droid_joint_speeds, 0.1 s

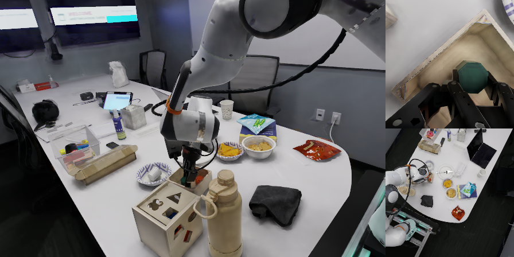R joints 24 49 -11 -108 57 158 82, 606 136 36, 12 23 -97, 88 -47 0, 38. Camera 30 534 592, 71 -56 -43, -65 -75 -9

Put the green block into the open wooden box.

[-0.02, 0.05, 0.01, 0.06, 0.01, 0.01, -0.02, 0.94]
